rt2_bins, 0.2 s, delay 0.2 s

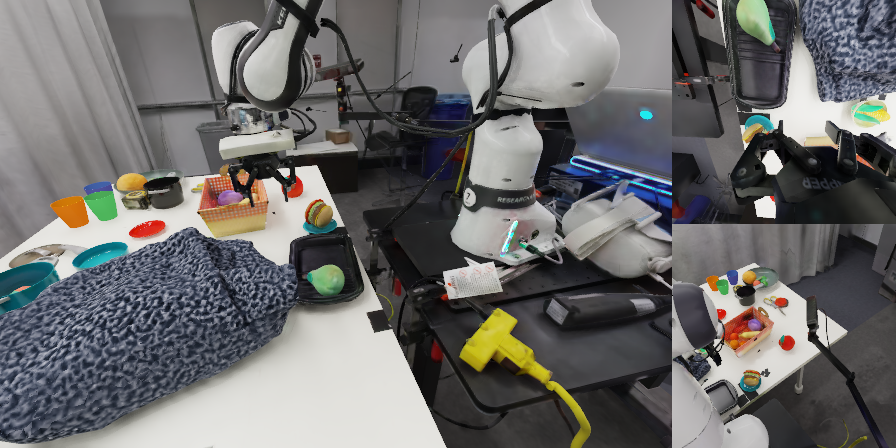R 449 -179 138, -5 -6 -100, 100 0 -5, 75. Camera 412 474 418, -16 -86 -48, -98 20 -3

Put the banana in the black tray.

0 137 108 130 129 126 119 40
